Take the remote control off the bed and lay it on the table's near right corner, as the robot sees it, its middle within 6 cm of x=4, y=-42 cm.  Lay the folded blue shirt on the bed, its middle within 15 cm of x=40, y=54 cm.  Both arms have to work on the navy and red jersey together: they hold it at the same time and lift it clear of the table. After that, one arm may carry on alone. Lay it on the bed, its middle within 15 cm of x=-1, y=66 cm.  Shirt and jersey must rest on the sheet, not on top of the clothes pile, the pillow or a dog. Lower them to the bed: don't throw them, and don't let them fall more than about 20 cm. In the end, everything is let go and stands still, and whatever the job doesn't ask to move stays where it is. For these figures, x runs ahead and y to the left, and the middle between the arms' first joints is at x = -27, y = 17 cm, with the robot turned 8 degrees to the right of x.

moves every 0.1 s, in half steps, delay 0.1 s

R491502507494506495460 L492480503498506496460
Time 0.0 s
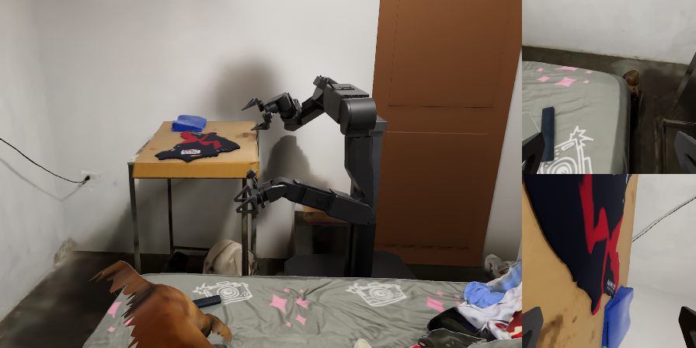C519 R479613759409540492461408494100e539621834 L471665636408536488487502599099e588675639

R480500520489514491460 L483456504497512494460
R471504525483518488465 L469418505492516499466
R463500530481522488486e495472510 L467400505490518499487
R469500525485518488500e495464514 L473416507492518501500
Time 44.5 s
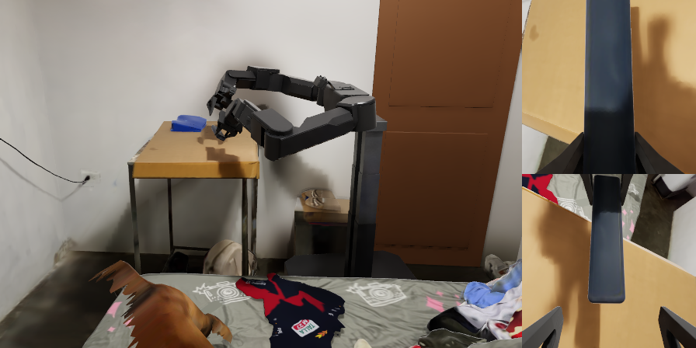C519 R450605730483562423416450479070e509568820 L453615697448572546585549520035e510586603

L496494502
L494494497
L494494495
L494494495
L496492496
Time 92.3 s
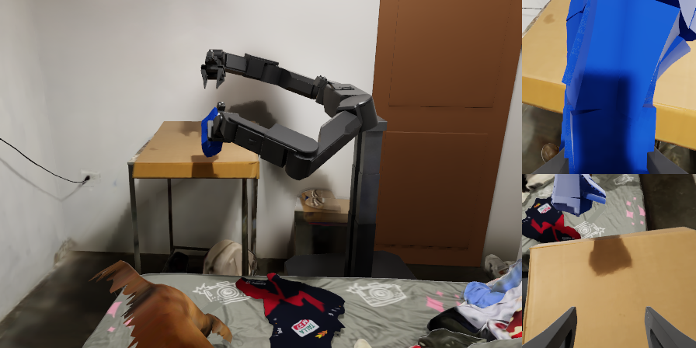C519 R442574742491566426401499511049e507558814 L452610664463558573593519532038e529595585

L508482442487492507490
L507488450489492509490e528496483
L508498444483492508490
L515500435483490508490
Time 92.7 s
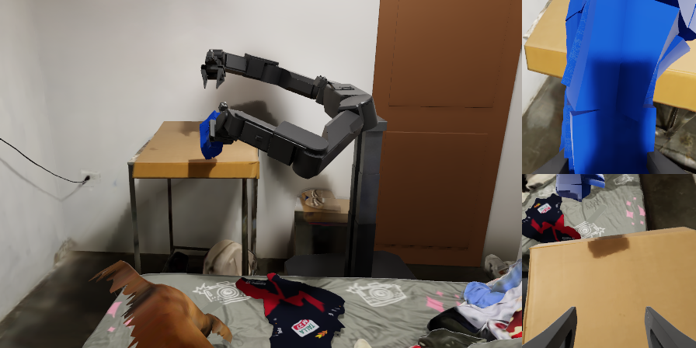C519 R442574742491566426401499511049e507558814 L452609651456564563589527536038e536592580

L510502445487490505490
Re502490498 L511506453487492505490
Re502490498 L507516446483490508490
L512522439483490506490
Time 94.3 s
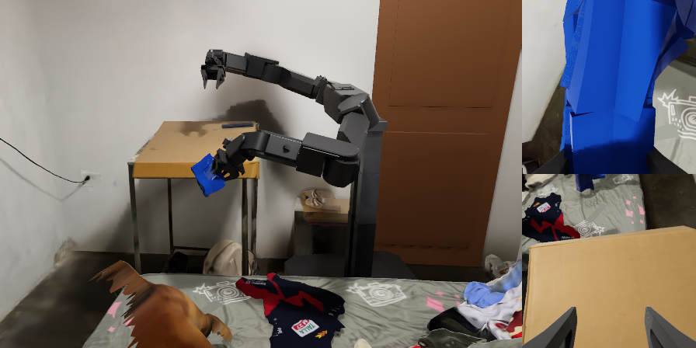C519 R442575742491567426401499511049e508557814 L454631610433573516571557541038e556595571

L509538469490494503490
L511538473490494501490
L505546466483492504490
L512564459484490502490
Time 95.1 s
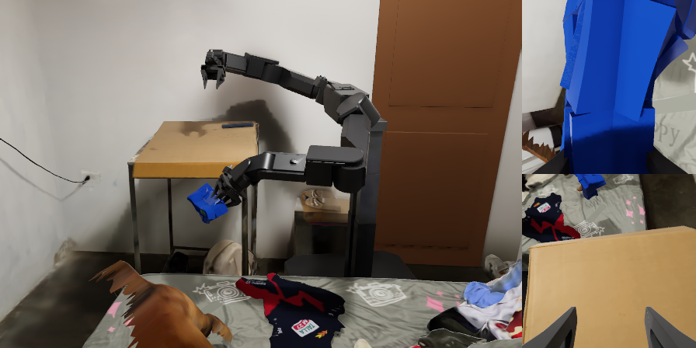C519 R442575742491567426401499511049e508557814 L455648595427568494562569538038e561599571

L508556465490490497490
L506554464492490497490
L496554461487490505490
L500572460488488501490e493542511
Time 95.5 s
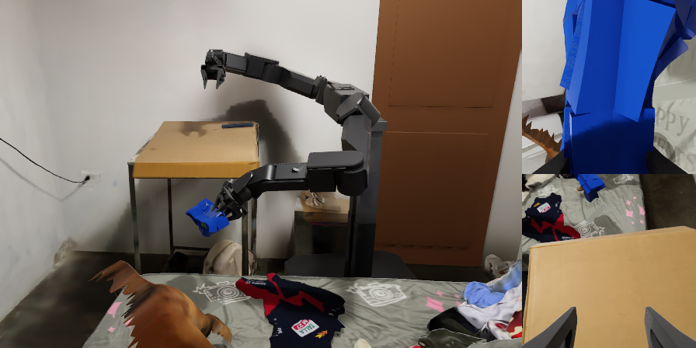C519 R442575742491567426401499511049e508557814 L455657587426565483557574535038e561603571

L507564475492492497490e495536510
L496554476496492502490
L487548467489490505490
L494572461490488501490
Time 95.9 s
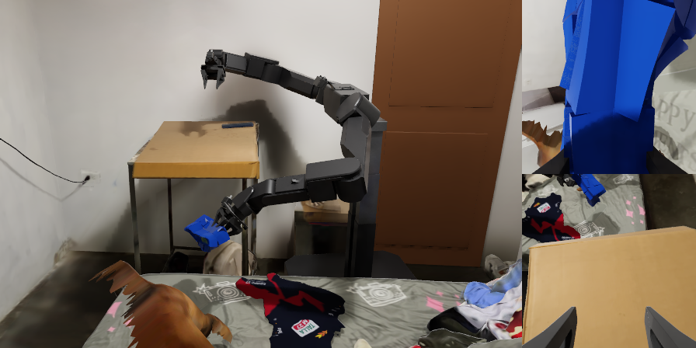C519 R442575742491567426401499511049e508557814 L455668582426562475554578532038e560609573

L504566478494494497490
L504566482494494497490
L492564481492494501490
L492582483494492499490
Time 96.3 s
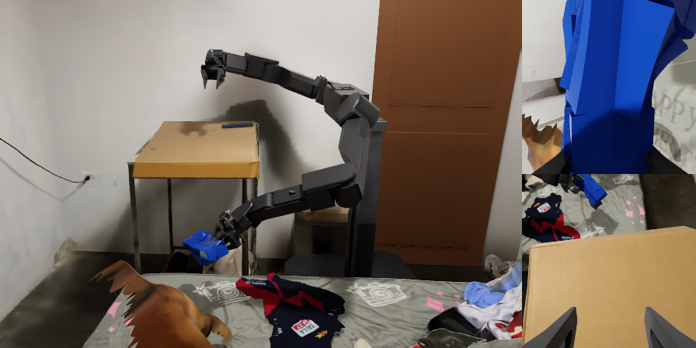C519 R442575742491567426401499511049e508557814 L454679578426559469551580530038e557615576

L501568490496494496490
L503568486494494495490
L494566483494494501490
L494580477494492499490
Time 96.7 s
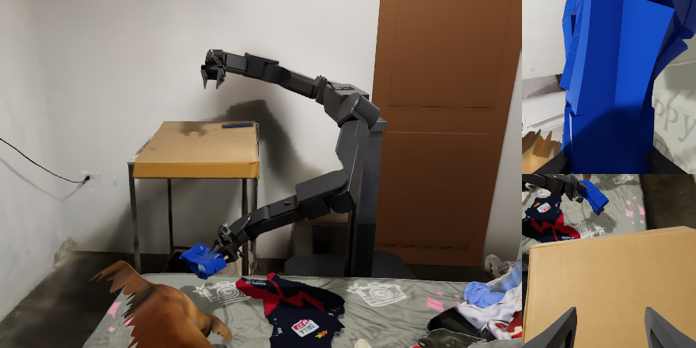C519 R442575742491567426401499511049e508557814 L452691577426557465550582529038e552622581

L501568490496496496490
L505566488496494496490
L498566484494494499490
L500578476494494497490
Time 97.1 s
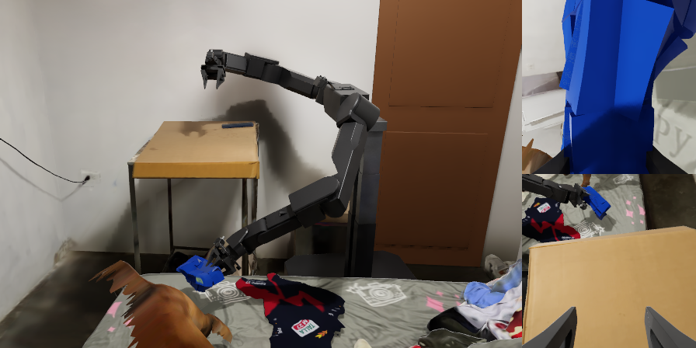C519 R442575742491567426401499511049e508557814 L450703576426556463548583528038e547629587

L505566490496496496490
L507554489496494496490
L503544486
L508542479494496497490
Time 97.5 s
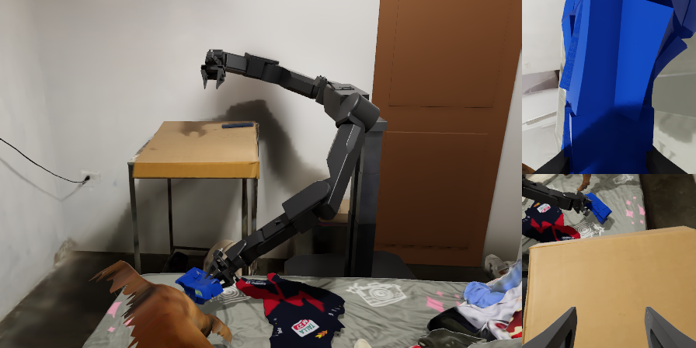C519 R442575742491567426401499511049e508557814 L449714576426556462548583528038e542636594

L505536488
L503530494
L503524492
L501520492
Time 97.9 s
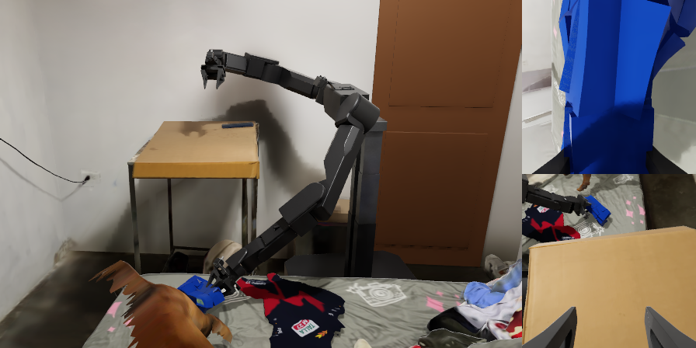C519 R442575742491567426401499511049e508557814 L449720575427556461548583528038e539639599

L503520494
L504524496
L506526499
L506524501
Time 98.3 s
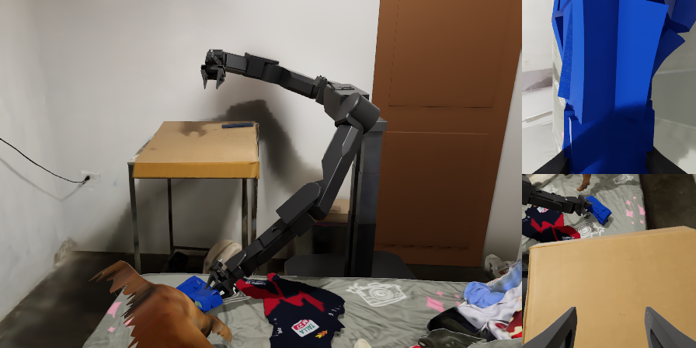C519 R442575742491567426401499511049e508557814 L448722574426554461547584528038e537640602

L508520503
L507516507
L507514507
L505512507
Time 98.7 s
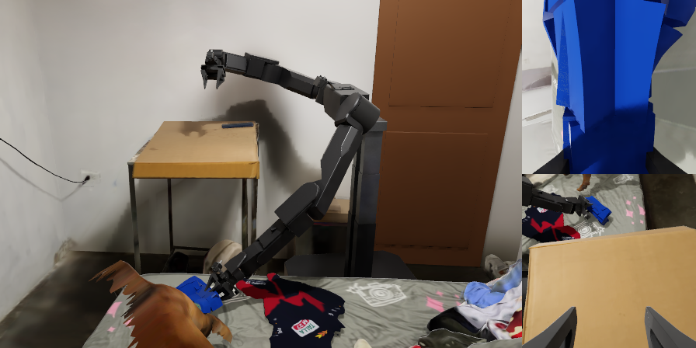C519 R442575742491567426401499511049e508557814 L448723573426554460547584528037e535640603

L505512507
L505510507
L503508506
L501506506
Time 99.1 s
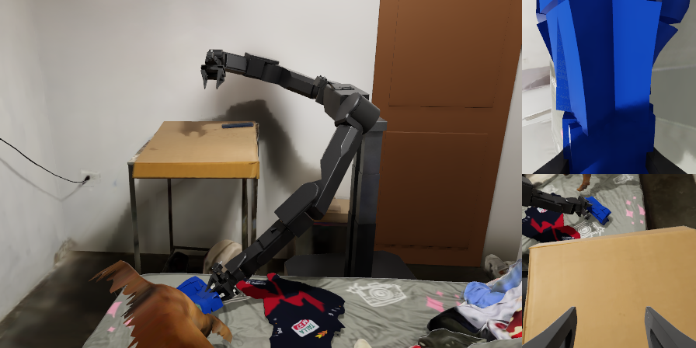C519 R442575742491567426401499511049e508557814 L449723573427555459548584527037e535640603

L501506506
L501504506
L501504506
L499502506
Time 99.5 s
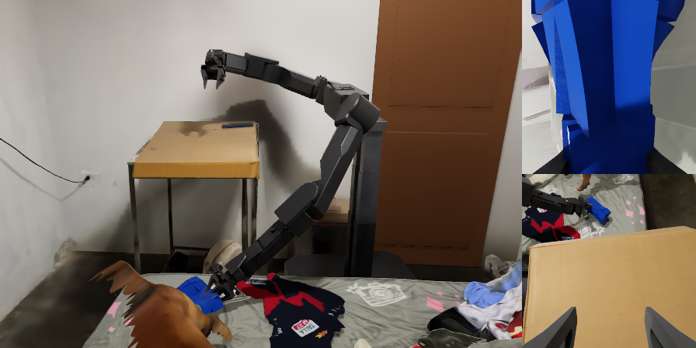C519 R442575742491567426401499511049e508557814 L449724573427555459548583527037e535641604

L500502504
hold
hold
hold
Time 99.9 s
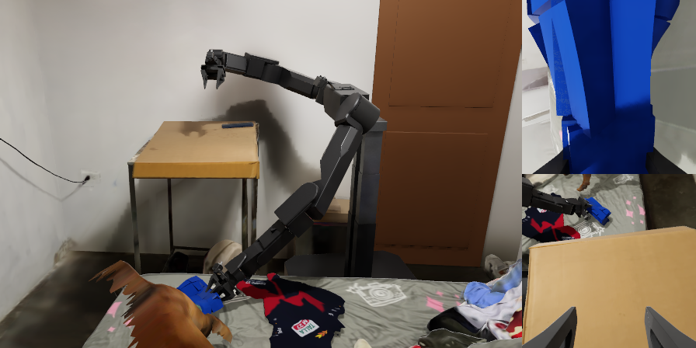C519 R442575742491567426401499511049e508557814 L449724574427556459549583527037e535641604

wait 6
L500496498
L500496498
L500498496
L500498496
L500496496
L500498496
L500496496500500500540
L500498496500500500540
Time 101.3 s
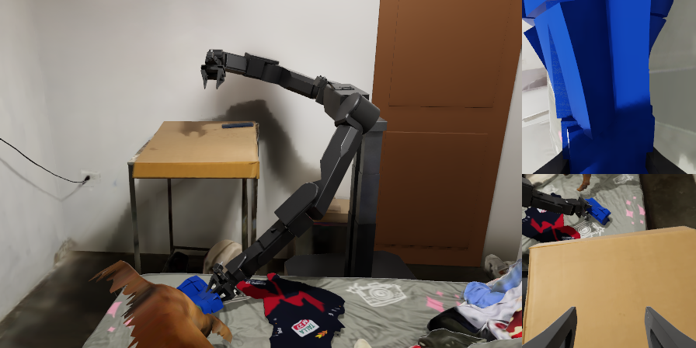C519 R442575742491567426401499511049e508557814 L449725574428556460549583527040e535641604

L498496500500500500540
L496494500500500502526
L494496499502500502512
L496498500
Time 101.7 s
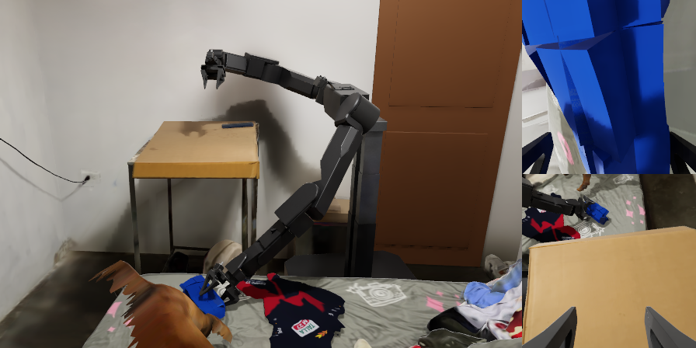C519 R442575742491567426401499511049e508557814 L449725575428556460549583527088e535641604

L499496492
L499494494
L498498496
hold
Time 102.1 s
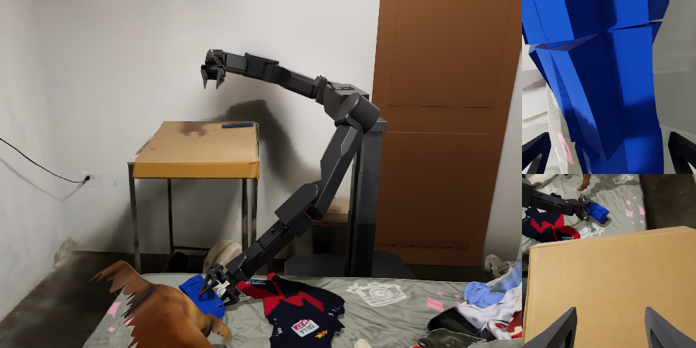C519 R442575742491567426401499511049e508557814 L449725575428556460549583527090e535641604

hold
L522492504
L543484516
L554476540504506500500
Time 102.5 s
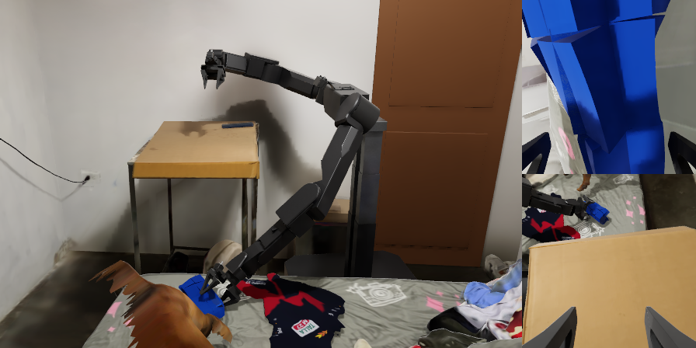C519 R442575742491567426401499511049e508557814 L451724574429556457549583527090e538641602

L557474550504506502500
L538470560506508505500
L542458565508508503500
L550438559506506503500
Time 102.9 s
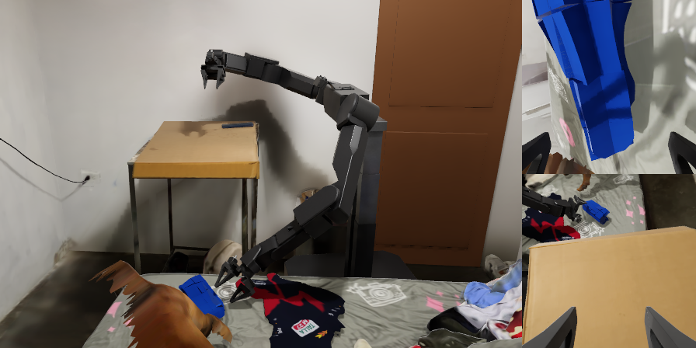C519 R442575742491567426401499511049e508557814 L463719580429556457550583526090e552637590

L555422550506506505500
L549414549506506505500
L524444545506506505500
L503476534506506503500
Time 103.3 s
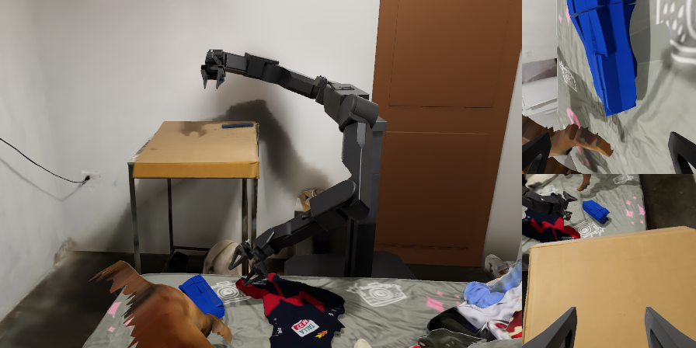C519 R442575742491567426401499511049e508557814 L474706585429556457549583526090e562630581

L498498520
L498500518
L496500516
L498500516
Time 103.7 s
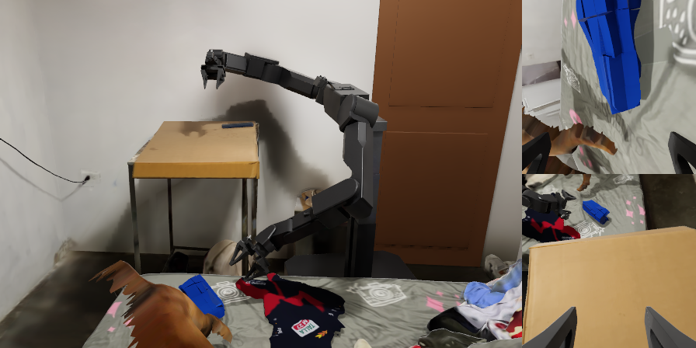C519 R442575742491567426401499511049e508557814 L474704586428555458549583526090e563628580

L499500514
L499500508
hold
hold
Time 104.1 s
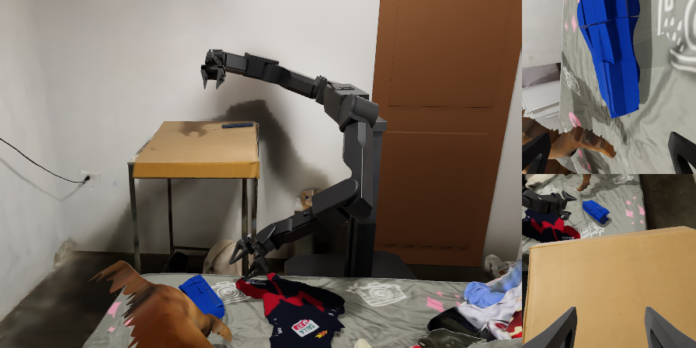C519 R442575742491567426401499511049e508557814 L474704587427556459549583526090e563629580

hold
hold
hold
hold
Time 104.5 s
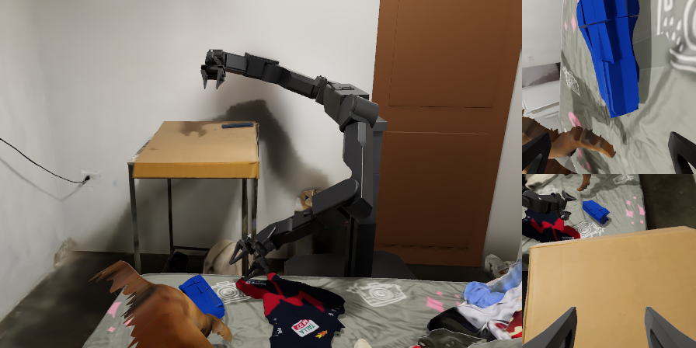C519 R442575742491567426401499511049e508557814 L474704587428556459549583526090e563629580

hold
hold
hold
hold
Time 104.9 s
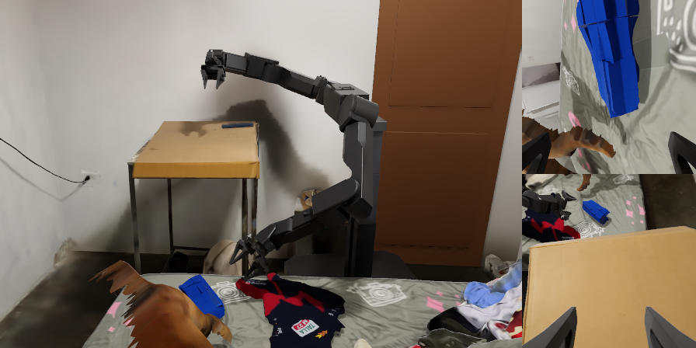C519 R442575742491567426401499511049e508557814 L474704587428556459549583526090e563629580

hold
hold
hold
hold
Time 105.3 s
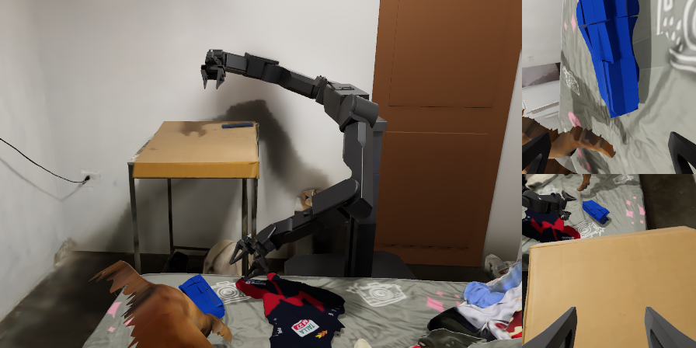C519 R442575742491567426401499511049e508557814 L474704587428556459549583526090e563629580

done
